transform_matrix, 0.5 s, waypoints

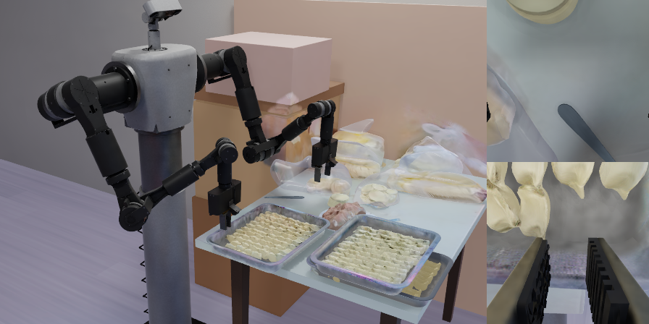R 355 -84 81, 0 0 -100, 2 -100 0, 18. L 473 420 122, -3 -1 -100, -3 -100 1, 80. Camera 1325 -1425 912, -52 78 -34, 83 56 0
right matrix: 1.000 0.020 0.000 0.355 0.020 -1.000 0.002 -0.084 0.000 -0.002 -1.000 0.081; gripper: 0.018
left matrix: 0.999 -0.026 -0.035 0.473 -0.026 -1.000 -0.010 0.420 -0.035 0.011 -0.999 0.122; gripper: 0.080

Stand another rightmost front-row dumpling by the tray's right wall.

right matrix: 1.000 0.012 0.002 0.357 0.012 -1.000 -0.002 -0.074 0.002 0.002 -1.000 0.066; gripper: 0.019
